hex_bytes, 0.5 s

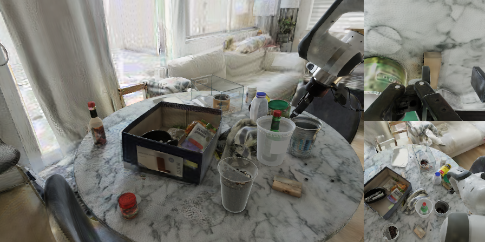R 451 426 853, -35 91 22, -57 -2 -82, 50. Camera 491, -2 46 89, 100 3 0

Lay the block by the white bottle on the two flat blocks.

8027D28AE8037DC807712
